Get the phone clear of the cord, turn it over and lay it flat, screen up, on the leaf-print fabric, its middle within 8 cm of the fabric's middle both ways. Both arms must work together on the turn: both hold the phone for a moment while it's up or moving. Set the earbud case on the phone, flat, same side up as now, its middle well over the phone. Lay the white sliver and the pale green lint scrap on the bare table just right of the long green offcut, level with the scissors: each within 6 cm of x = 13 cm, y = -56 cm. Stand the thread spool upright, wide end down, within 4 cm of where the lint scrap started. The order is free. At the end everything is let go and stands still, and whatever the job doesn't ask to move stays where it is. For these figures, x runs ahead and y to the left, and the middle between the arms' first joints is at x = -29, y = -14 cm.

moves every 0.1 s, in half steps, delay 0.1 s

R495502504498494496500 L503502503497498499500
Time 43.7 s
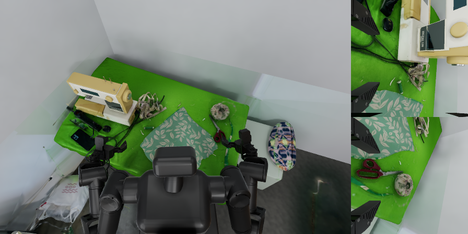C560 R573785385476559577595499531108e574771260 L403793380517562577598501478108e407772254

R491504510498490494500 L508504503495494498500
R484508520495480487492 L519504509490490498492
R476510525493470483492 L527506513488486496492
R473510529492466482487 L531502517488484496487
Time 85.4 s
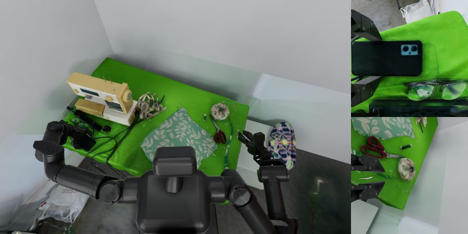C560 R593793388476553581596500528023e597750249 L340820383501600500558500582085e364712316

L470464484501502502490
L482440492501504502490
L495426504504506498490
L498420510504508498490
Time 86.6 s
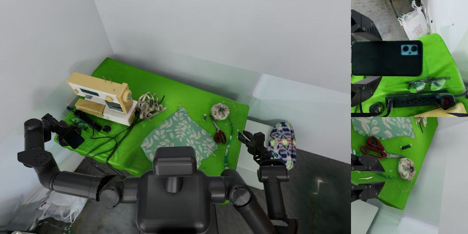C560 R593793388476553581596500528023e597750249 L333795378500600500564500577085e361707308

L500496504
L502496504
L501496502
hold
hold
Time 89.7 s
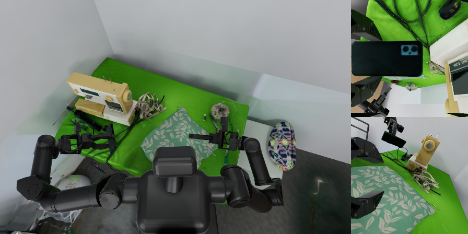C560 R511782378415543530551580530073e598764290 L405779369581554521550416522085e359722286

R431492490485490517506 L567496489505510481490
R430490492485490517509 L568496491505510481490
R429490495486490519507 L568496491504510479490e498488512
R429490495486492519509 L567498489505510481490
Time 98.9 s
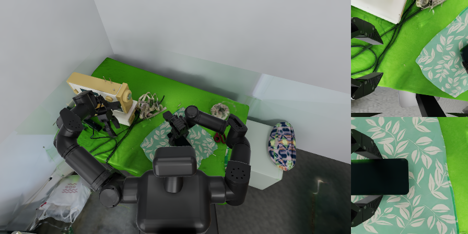C560 R497814383499600500581501559084e567737356 L397794390522593470496470405070e381693338

R504528498e501482508 L471508523524526516494
R511518506 L467508520521526515500
R507510506501500497516 L463512520520524516495
R505504502499500498516 L464514523521522515500
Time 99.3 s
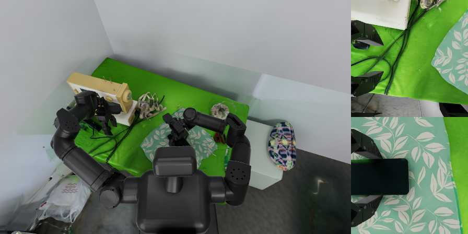C560 R496818382499600500581501559085e566736356 L390796394507598482482484403064e380691336

R503502501500500500513 L464520528520522516500
R504502500500500500507 L462524529517522515500
R505486502e506478508 L460530534516520513500
R507472501e509468511 L457534537516518513500
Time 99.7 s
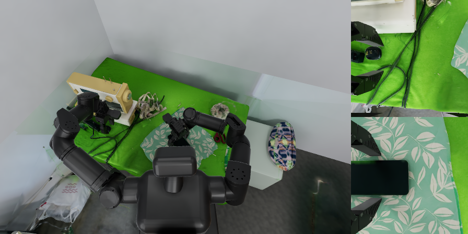C560 R496818381499600498580502560099e566735357 L381801402493600499466497406062e380690336

R508478508 L474522520509510507500
R507472506 L490512506503504503500
R505462502 L490508508
R502460506 L490508506502504504500
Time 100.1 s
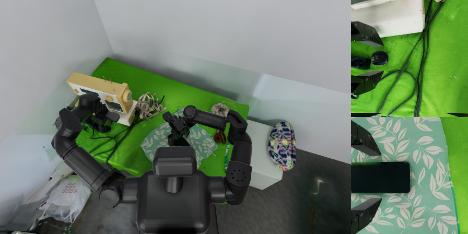C560 R497811382499600499580501560099e568730359 L377805405490599504461500408062e380692337

R504468505e506462510 L492504508
R504474505e506460510 L498502505
R508480508 L497502503503502501500
R506486504
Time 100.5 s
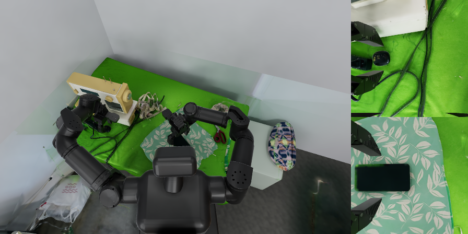C560 R496805382499600499580502560099e569725360 L376806406488599506459501409062e381693338

R505488502
R505488502
R503488503e502472506
R503488503e502468506
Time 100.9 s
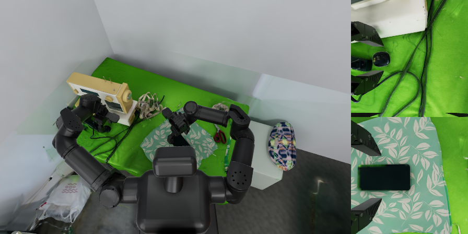C560 R496803382499600499580502560099e569723360 L376806406488599506459501409062e381692338

R507488506
R506494504
R505500502
R505502502
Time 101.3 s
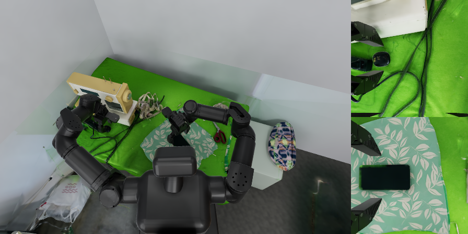C560 R497801382499600499580501560099e569719361 L376806406488599506459501409062e381693338

R505502502
R505502502
R505502502
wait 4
L494508502499496498500
L491516504498490494500
L485526506497486493494
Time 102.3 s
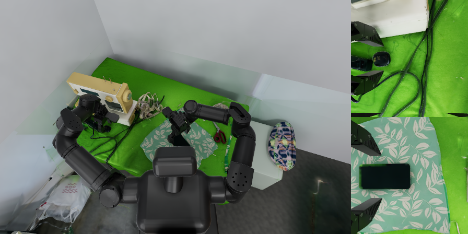C560 R497801382499600499580501559099e569719361 L376807406489599506461501408062e381694338

L482534508497486493494
L486536504497492497491
L494534500498498501494
L502524504500500500491
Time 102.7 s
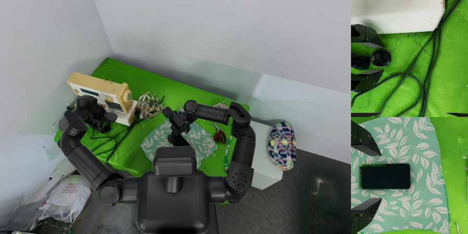C560 R497801382499600499580501559099e569719361 L373814407492600503468500405053e382701341

L501518502499500498493
L503508503501500497484
L503504501502500499487
L503502501500500500490
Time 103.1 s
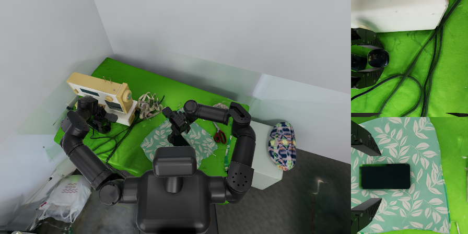C560 R497801382499600499580501559099e569719361 L372816407493600503468501405046e382703342

L503502501500500500490
L502502499500500500490
L504484500
L504468500
L512442497
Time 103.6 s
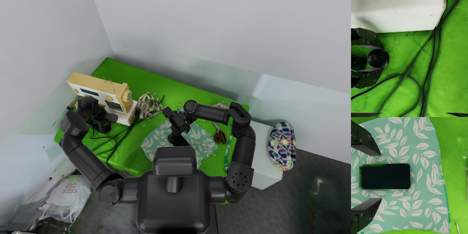C560 R497801382499600499580501559099e569719361 L373813407493600503468501405046e382700340

L518428492
L521438493
L517454495
L508478494
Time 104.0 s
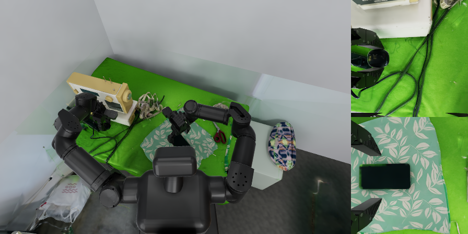C560 R497801382499600499580501559099e569719361 L376803406493600503468501405046e380693337

L502490499
hold
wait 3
R509496496503502501500 L510500498
R521494493505504502500 L522500495
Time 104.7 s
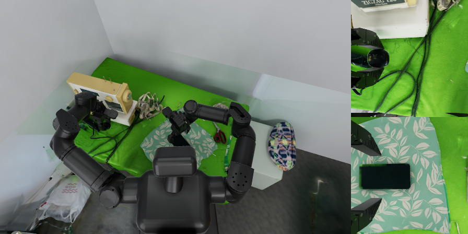C560 R497801382499600500581501559099e571719360 L377801405493600503468501405046e379691336

R542488487509504505500 L546500492
R558484483514506507500 L563500489
R565482479515508509500 L572500485
R564482476515506509500e593488448 L572498485
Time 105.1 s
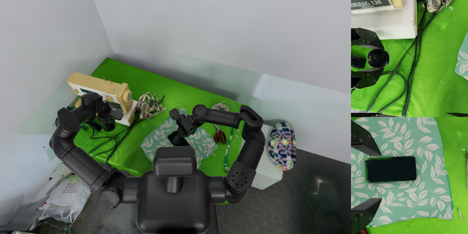C560 R509798379495599509583499555099e586719354 L388801403492600503469501405046e381687336

R562482478515506509500e588486442 L574498486500504500490
R565482479515506509500 L575498488
R565482479515508509500 L574498486
R566482477514508507500 L573498487e512496508
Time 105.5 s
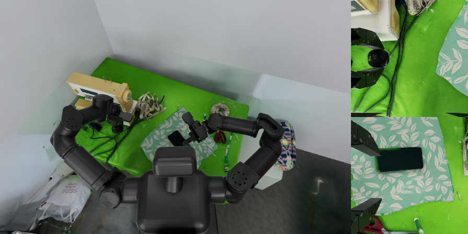C560 R522795376490597521586498551099e604717340 L402801400492600503468500405046e384684338

R564482478515506509500 L574498486e513498510
R564482478515506509500 L576500486
R567482479514508507500 L576502484
R565482479514508507500 L574502485
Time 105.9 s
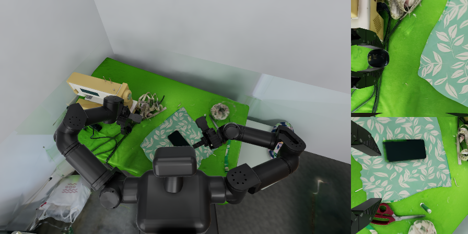C560 R534792372486594530588498547099e617714324 L415801398492600503468501405046e387683340

R567482479515508509500 L574502485499504498490
R567482479515508509500 L574500485
R569482478514510507500 L572502485
R569482478514508507500 L574502485
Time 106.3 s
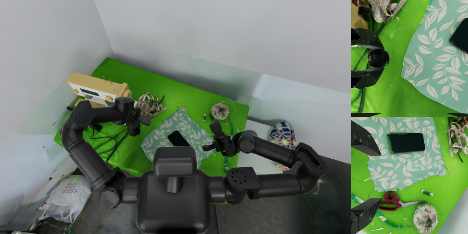C560 R549788368481588543591499542099e625706296 L431801394493600503467501406046e394681344

R568484476514508507500 L574502485
R569484478514510507500e480442370 L574500485
R551488483509508505500e478450405 L574502485
R539494484505506502500 L574502485e533514523
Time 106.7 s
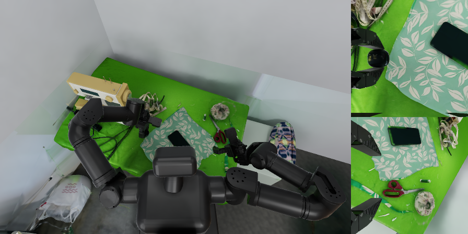C560 R562785364479583552593500537099e624698273 L445801392492600504467501406046e401682349

R515496494 L574502485500504500490e533516523
R504500494 L575502482
L576502484
L574500485
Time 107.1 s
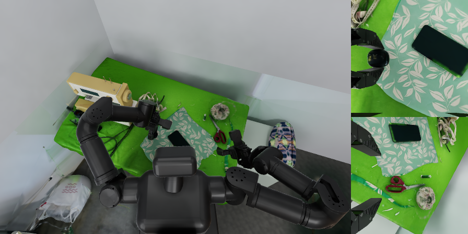C560 R564784364479582554593500536099e622695267 L459801388492600503466501406046e409684353

L574500486
L575500488
L573500487
L573500487e539528516
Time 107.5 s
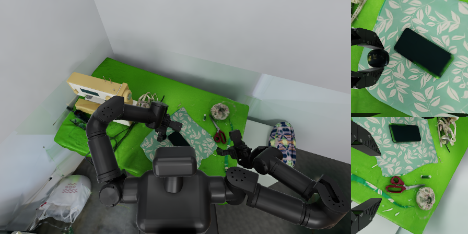C560 R564784363479582554593500536099e622695267 L473801385492600504466501406046e419686357

L573502487499502498490e539534516
L577504483
L573508487
L569514489
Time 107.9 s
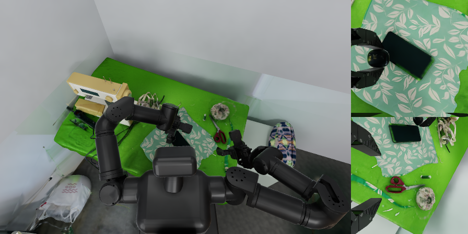C560 R564784363479582554593500536099e622695267 L487802382492600503465500406046e428692360

L561524490e540550512
L556530490e534560510
L540536486
L523534493
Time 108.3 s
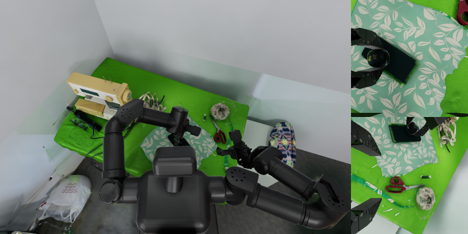C560 R564784363479582554593500536099e622695267 L497808380493600503464501407046e436699361

L508526499
L504518498e496532502
L502510499500500500520e493526503
L504504494497500499520
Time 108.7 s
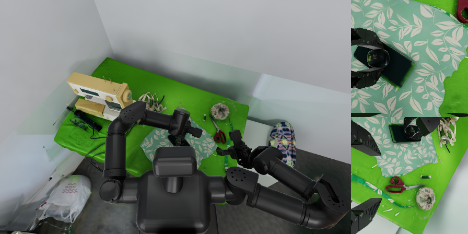C560 R564784363479582554593500536099e622695267 L498811381492600504465501406048e437704362

L507500495499502498516
L506500498499500498507
L504500498
hold
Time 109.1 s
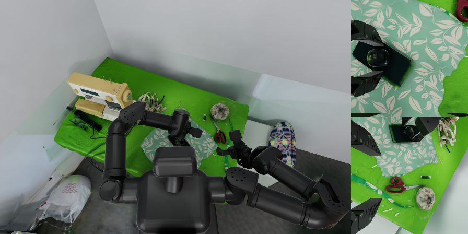C560 R564784363479582554593500536099e622695267 L498811381493600504464501407065e437705362

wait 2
L500482500
L500464500
L498440501
L493430499
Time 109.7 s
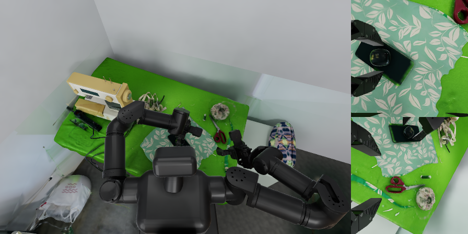C560 R564784363479582554593500536099e622695267 L498805380493600502465500406065e435702362

L494432500e477472497
L490438498e475478497
L492446490
L491452493
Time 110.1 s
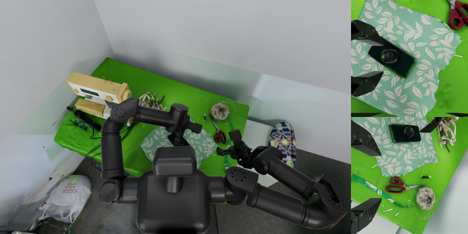C560 R564784363479582554593500536099e622695267 L496793379493600502465500406065e431696361

L490460498
L492468497
L495478498
L495482498
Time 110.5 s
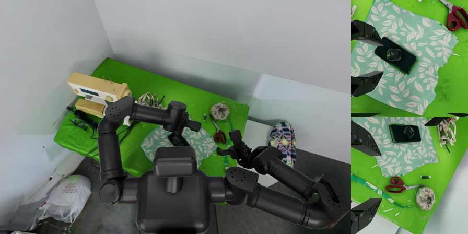C560 R564784363479582554593500536099e622695267 L495786378493600503465500406065e428691360

L495484498
L496484500
L496486500
L496486500
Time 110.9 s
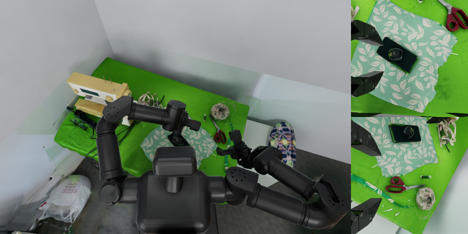C560 R564784363479582554593500536099e622695267 L494784378493600503465500406065e428689359

L497486497
Re501510497 L497488499
Re501510497 L497494499
hold
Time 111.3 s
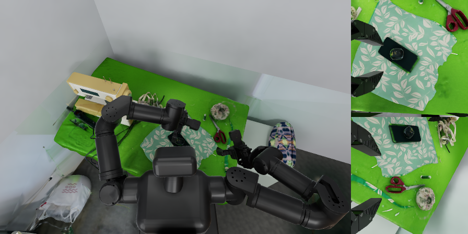C560 R563784364479582554593500536099e622695266 L493782378493600503465500406065e427688359

hold
hold
hold
hold
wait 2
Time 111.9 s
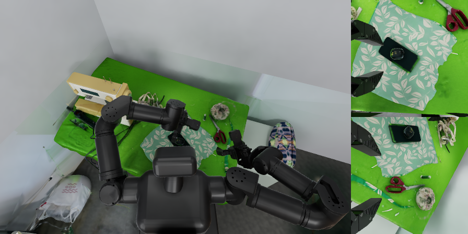C560 R563784364479582554593500536099e622696266 L493782378493600503465500406065e427688359

hold
hold
hold
hold
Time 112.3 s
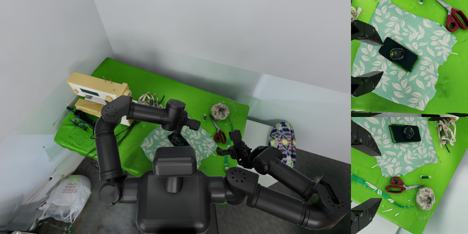C560 R563784363479582554593500536099e622696266 L493782378493600503465500406065e427688359

hold
hold
hold
hold
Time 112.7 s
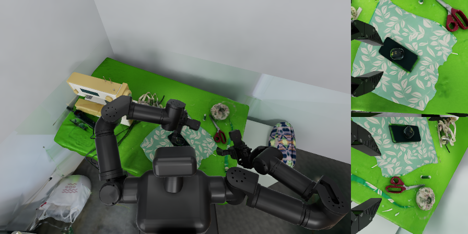C560 R564784364479582554593500536099e622696266 L493782378493600503465500406065e427688359

done
